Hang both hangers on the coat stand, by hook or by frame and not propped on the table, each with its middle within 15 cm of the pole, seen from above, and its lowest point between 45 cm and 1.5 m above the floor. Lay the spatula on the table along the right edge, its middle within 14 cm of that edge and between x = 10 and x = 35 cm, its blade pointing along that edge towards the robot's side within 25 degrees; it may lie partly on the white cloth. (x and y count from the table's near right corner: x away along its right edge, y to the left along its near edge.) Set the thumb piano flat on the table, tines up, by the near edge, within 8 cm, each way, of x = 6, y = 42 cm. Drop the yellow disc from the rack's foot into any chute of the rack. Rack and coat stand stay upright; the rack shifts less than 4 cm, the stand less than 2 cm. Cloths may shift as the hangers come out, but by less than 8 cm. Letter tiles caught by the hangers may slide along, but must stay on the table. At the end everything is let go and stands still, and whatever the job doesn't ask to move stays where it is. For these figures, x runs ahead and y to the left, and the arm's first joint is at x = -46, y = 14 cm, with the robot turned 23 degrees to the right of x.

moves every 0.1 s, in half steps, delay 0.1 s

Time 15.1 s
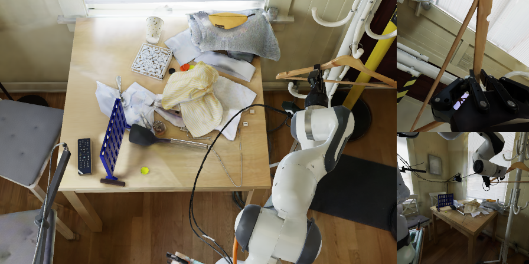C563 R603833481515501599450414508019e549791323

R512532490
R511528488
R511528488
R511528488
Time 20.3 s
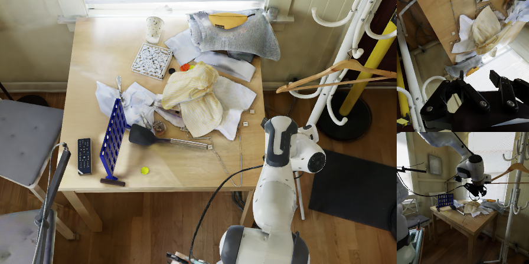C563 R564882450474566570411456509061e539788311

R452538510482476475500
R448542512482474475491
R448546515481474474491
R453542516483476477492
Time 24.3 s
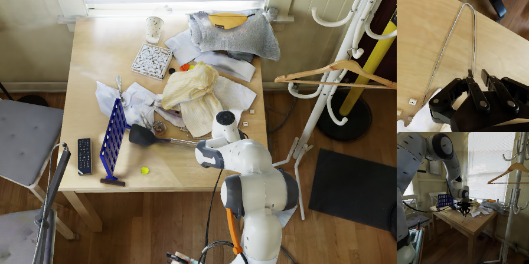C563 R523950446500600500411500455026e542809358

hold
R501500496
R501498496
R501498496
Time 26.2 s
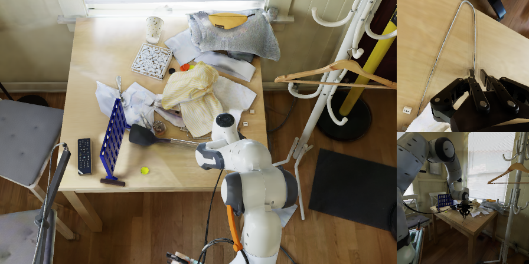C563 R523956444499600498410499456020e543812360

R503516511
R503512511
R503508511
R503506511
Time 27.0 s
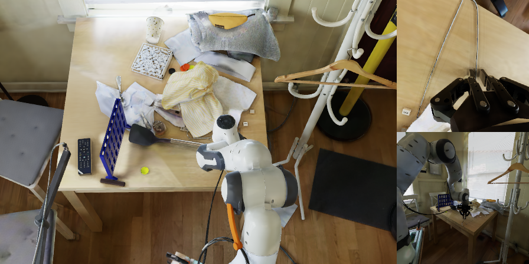C563 R523958445499600500410499456020e543813361

hold
R499502501499500499480
R499502501499500499480
R499502499499500499482
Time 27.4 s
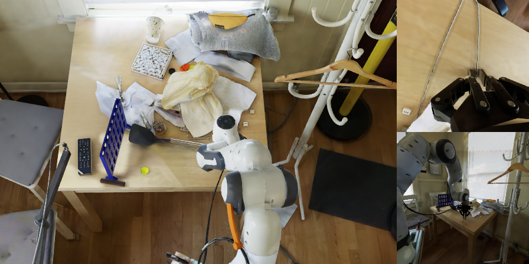C563 R523958446499600500410500456009e543813361

R497502497499500499491
R498502496
R498502496
R501502496
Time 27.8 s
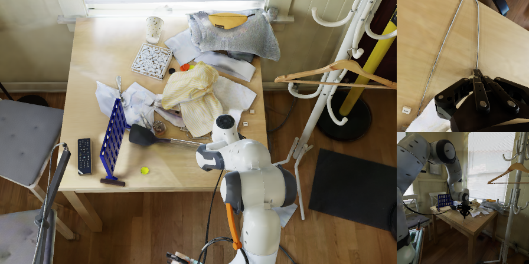C563 R523958446500600501410500456003e542813362

R501502496
R501502496
R501502496
R501502496
R501476496494500500497
R501452496490500499497
R500426497480500501497
R496400499475500501497
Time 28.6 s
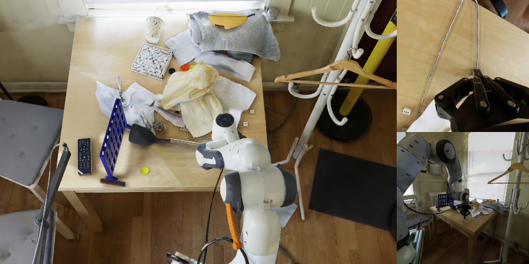C563 R524956445502600496410500456003e542813361

R492384500469500504497
R490378502465498506497
R490408505476498508497
R489440509489496509497
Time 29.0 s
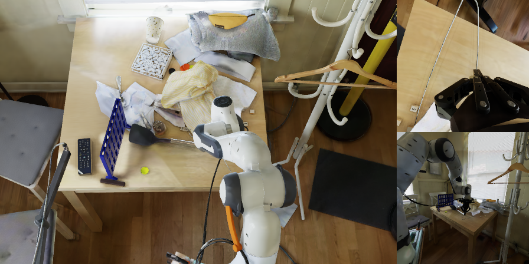C563 R525942445504598479409495459003e541812360

R487468505496496510497
R486480501499496510497
R485482502499496510497
R486482503500496511497
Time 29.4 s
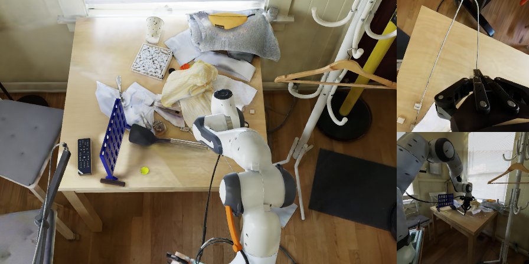C563 R525940445504597477409494459003e542812360

R489482503500496508497
R494486503500496506497
R499490501
R500494500
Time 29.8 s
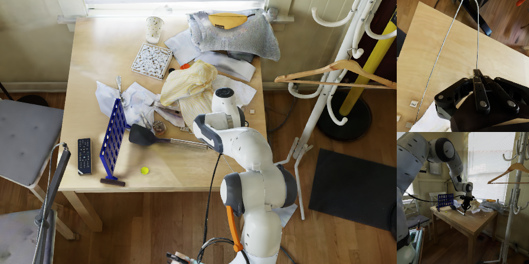C563 R523938446501597477410490457003e542812360

R500496497
R501496496
R501498496
R501498496
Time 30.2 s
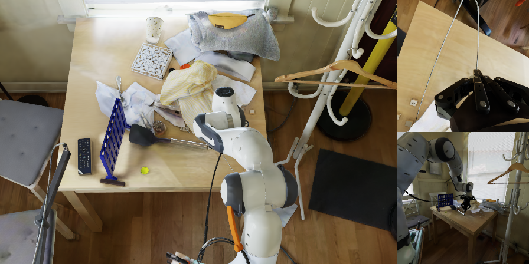C563 R523938446500597477410490457003e542812360

R501500496
R501500496
R501500496
R501500496
R501500496
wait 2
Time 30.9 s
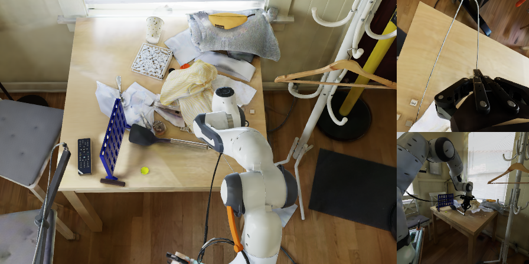C563 R523938445501597477410490457003e542811360

hold
hold
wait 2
R502502472
R502502442
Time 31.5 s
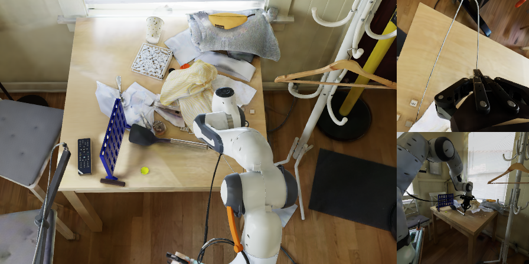C563 R523938445501597476410490457003e542810358

R502500418
R503498426
R502496421
R502496418
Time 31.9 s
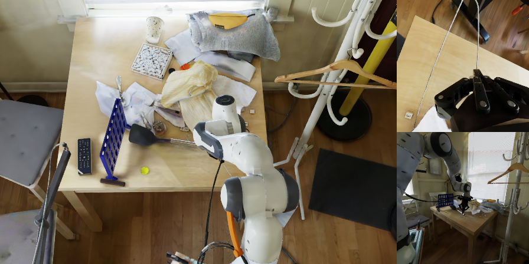C563 R524938433501597475410490457003e542806353

R502496409506500503497
R501496425506500503497
R501494422506500503497
R501494419507500501497
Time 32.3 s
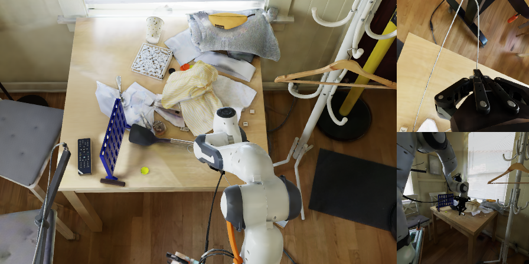C563 R524938421501597474410489458003e541800345

R501496414507498501497
R500496429507498501497
R501494428507498501497
R501494425507498501497
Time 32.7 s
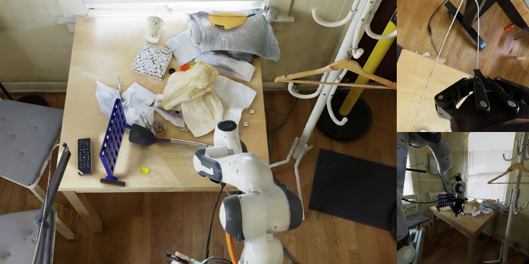C563 R524938408501597475410490458003e540795337

R502494418507498501497
R502494433507498501497
R497488432507500501497
R493482428508502500497
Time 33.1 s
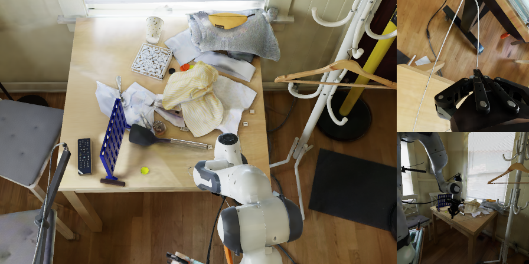C563 R525938395500597475410489458003e538791327

R488478421510504501497
R490480440511504500497
R495460458517512502497
R498442476524520506497
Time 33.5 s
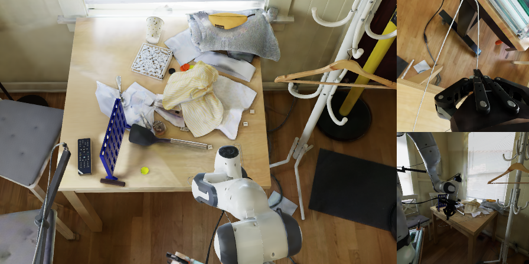C563 R524936384499597476408489462003e536788315

R512420514530530512497
R527406544535534516497
R541398568538536518497
R547396579536538520497
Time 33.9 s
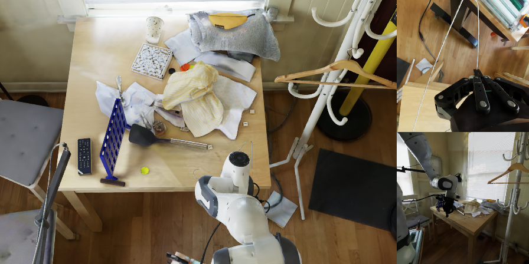C563 R526925386489599490403487478003e534787300

R547398582536538520497
R547400582536540520497
R549402583533540520497
R549400586533540520497
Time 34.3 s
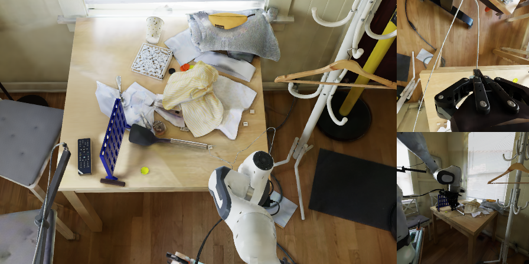C563 R533911397478597510402478496003e534788288

R552398588533538520497
R553394593533538520497
R555392594535538518497
R556392595535540518497
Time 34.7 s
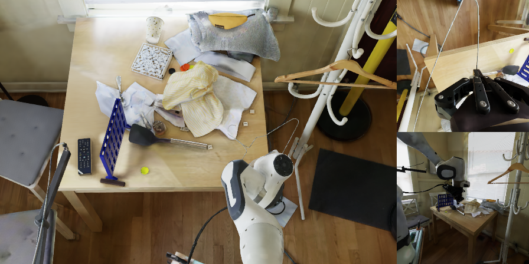C563 R540896408472591531406467512003e535789282

R556390595533540520497
R556388595533540520497
R556384598533540520497
R556384601535540521497
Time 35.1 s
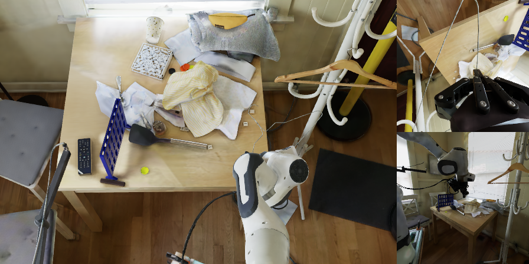C563 R548881420472580552414455523003e536790279

R555382602535540521497
R554380604533538523497
R557380607535538521497
R558380611535538521497
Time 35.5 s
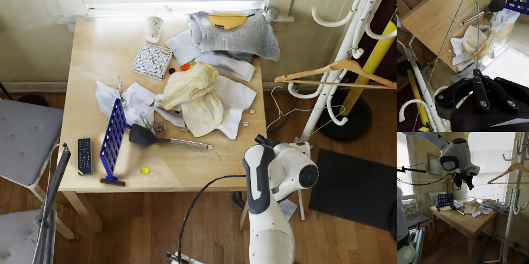C563 R555866430475568569424442529003e538790279

R561382614535536518497
R563384618533536517497
R566386620533536517497
R567386622533536517497
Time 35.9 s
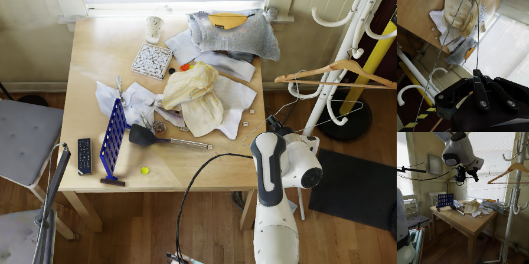C563 R563847442483550585439427531003e541789283

R569386623533536517497
R570384625533538514497
R573394622530536512497
R575406616529534507497
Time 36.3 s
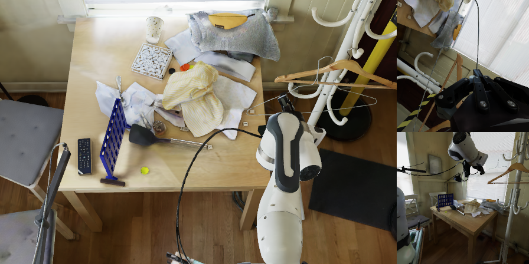C563 R572827456497529596455414525003e544788293

R585444597521528501497
R599478578517522494497
R602508561511518488497
R596522553511514485497
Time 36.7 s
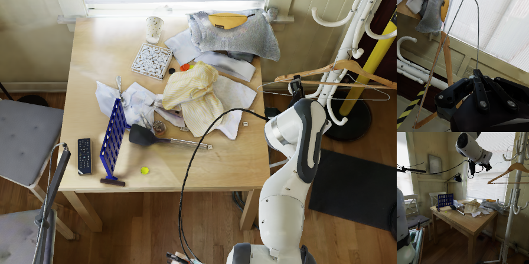C563 R584821464509519598460411521003e543787302

R573538545509508484497
R550548538508504483497
R531550534505502483497
R514536529502500489497
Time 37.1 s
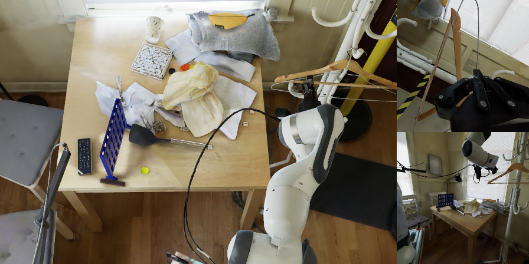C563 R594827466514514598455413519003e544787308

R508532524502498489497
R505528521502498489497
R505530518504498490497
R506530517502498491497
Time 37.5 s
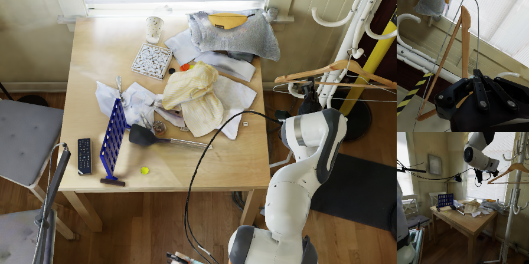C563 R595831467515513598452414518003e544788310

R506530517502498491497
R508530515501498493497
R508532515501500493497
R508534515
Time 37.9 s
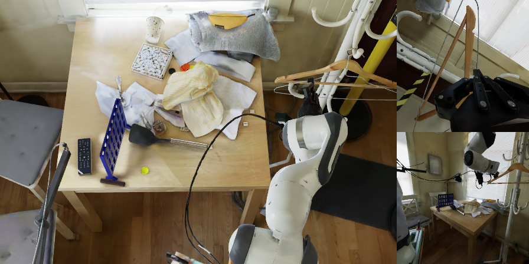C563 R595833467515511598449415517003e545788310

R506532514
R508528512
R506526511
R506524511
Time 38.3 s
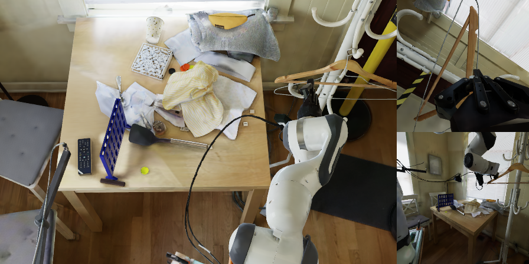C563 R595834468515510598448416516003e545788311

R506524511
R506524511
R506522511
R505516510
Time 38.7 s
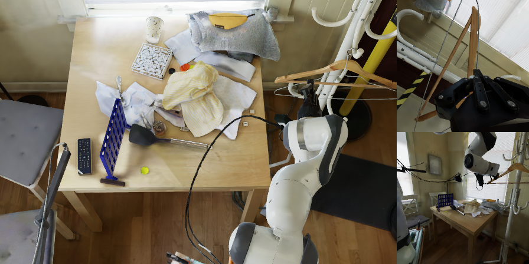C563 R596836468515510598448416516003e545788311

R502510507
R500508506
R499508504
R500508503
R500508503
R500506503
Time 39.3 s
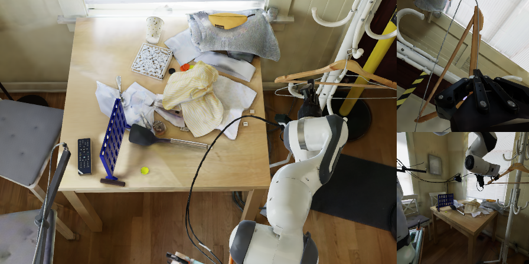C563 R596836469515509598447416516003e545788312

R499506501
R500506500
R499504499
R500504497
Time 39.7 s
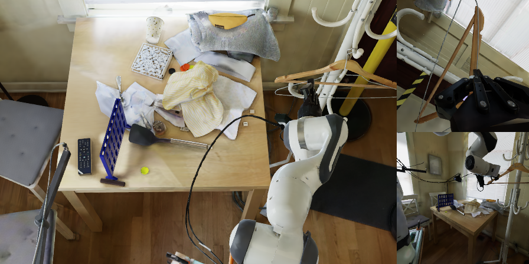C563 R596836469515510598447416516003e545788313

R500504497
R500504497
R500504497
R499504499
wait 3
R497502497499500501540
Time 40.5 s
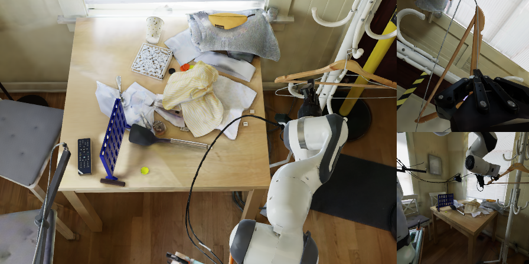C563 R596836469515510598447417517003e545788313

R497500497499500501540
R497496497500498500540
R496476499506498497531
R497462497507498495522
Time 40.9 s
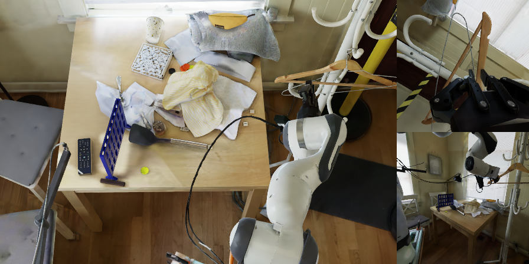C563 R596842469516515598450416521031e545788314

R496454496510498495514
R492446468506498497505
R488438440500500500500
R486434435
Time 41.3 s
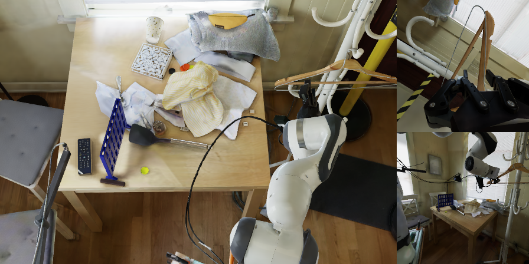C563 R597843467517517597451416523045e545788313

R463444431497496503500
R442462433492494506500
R422488452488490510500
R411504472486488515500
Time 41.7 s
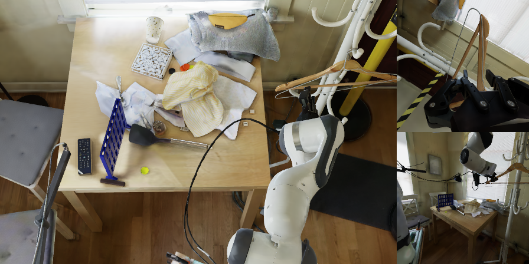C563 R592842459517526595456416531045e543787307

R410516488488486516500
R430508496492488512500
R435512500492488512500
R435516503491488513500
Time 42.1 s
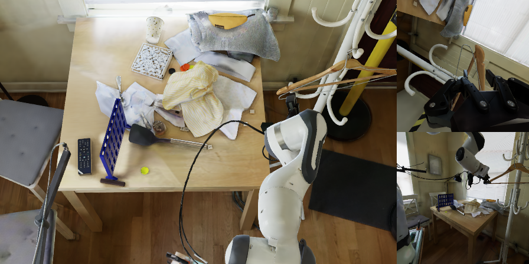C563 R581849457511536593463415538045e543787305

R428524507488488516500
R439516507491488513500
R438518508491488513500
R437522507489488515500
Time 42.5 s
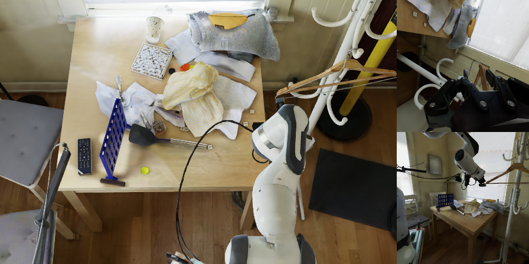C563 R571856458504545589469416544045e543787307

R428530507487488518500
R438520505489490515500
R435524505486490515500
R432528506486490515500
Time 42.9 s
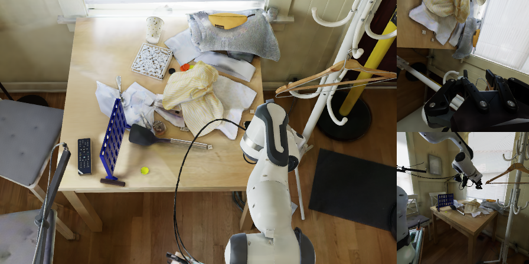C563 R562863459498553585474418551045e542787310

R424536506484490518500
R436526504488490513500
R431530504486490515500
R425532504484490515500
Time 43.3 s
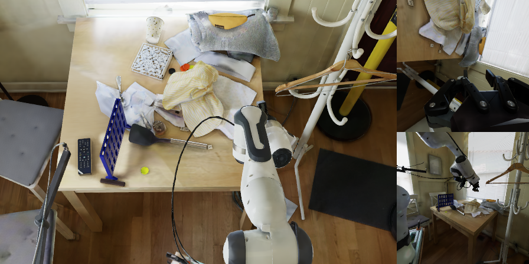C563 R554871460494560580479421558045e541788313

R414540505481490518500
R424532503485490513500
R422536502482492513500
R421538503481492512500
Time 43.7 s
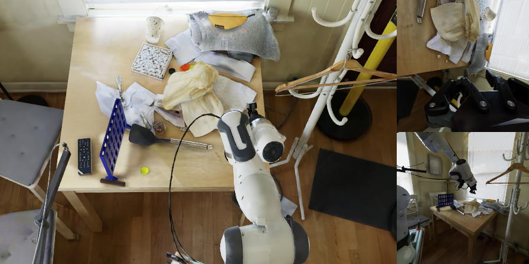C563 R545878461490567574484426565045e540788316

R415544503476494514500
R431534499481494512500
R433538498479496511500
R431540499478498509500
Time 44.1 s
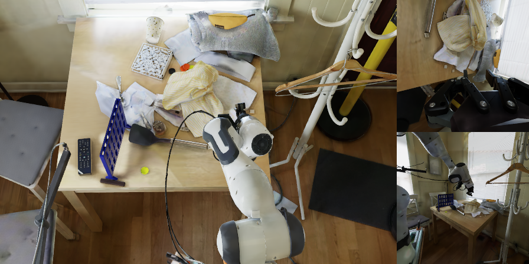C563 R535885462487572568488431571045e538789320

R422546499475498510500
R435536497478498507500
R436538498476500505500
R436540501473502505500
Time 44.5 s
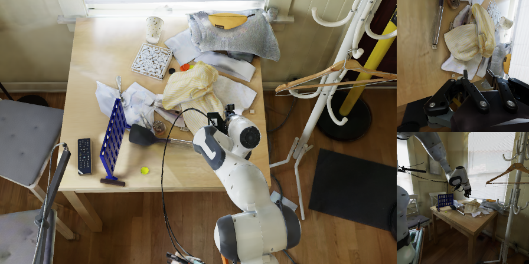C563 R525894462486579560492439579045e536791326

R428544504472504504500
R438534505476502502500
R438536508475504501500
R438540508472506498500
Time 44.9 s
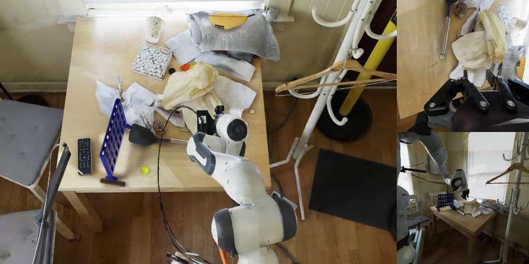C563 R514902462485585551496448585045e534793331

R434544510470510497500
R449532511474508495500
R449536511474508493500
R451538512471508493500
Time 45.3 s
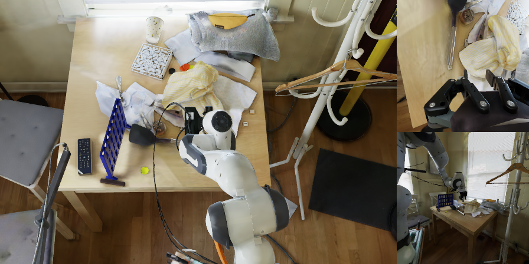C563 R504910463487591541501459591045e530796338

R444542514468510490500
R455530513474508490500
R454532515474508490500
R451536515473510488500
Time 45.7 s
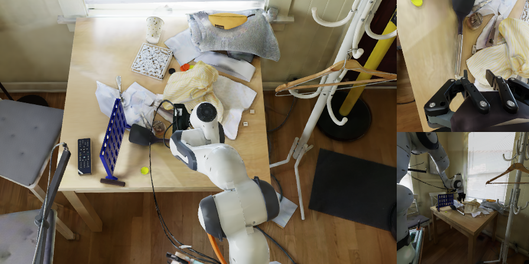C563 R495918463490595529506471596045e525801345

R445540515470512488500
R458528516475508488500
R457530517475508488500
R457532517473508488500
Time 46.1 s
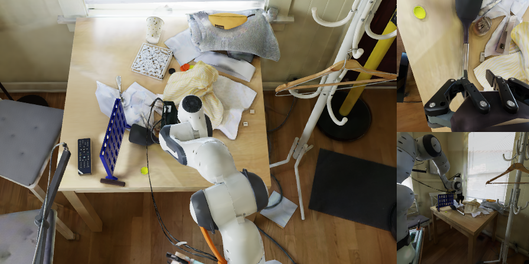C563 R486926464493598517511484598045e519808352

R453532516471510487500
R455526516475508488500
R467524516481504491500
R481522512487502493500
